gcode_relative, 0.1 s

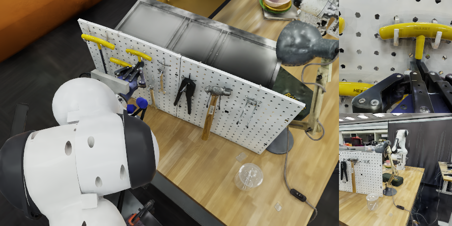R 505 485 305, 95 31 -1, 31 -95 6, 7. Camera 136 -16 1057, 35 33 -88, 70 -72 1

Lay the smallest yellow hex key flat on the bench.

G91 G1 X-0.1 Y-0.1 Z4.2 A0.0 B0.0 C0.0 S0.0
